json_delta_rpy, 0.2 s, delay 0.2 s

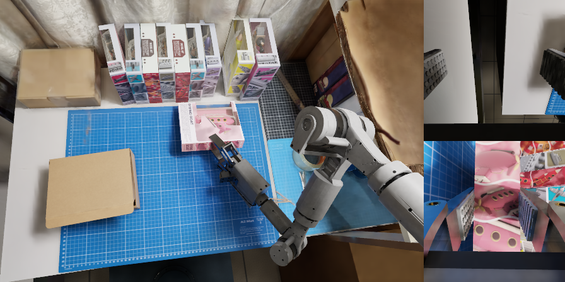R 430 -164 70, 84 45 -29, 33 -1 95, 38. L 377 432 159, -1 -1 -100, 1 -100 1, 81. Camera 234 -42 775, 28 -16 -95, -12 -98 13

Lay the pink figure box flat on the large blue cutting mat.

{"right": {"position": {"x": 0.8, "y": -0.1, "z": 1.3}, "rotation": {"roll": 0.2, "pitch": 0.0, "yaw": 0.1}, "grip": 0.41}}
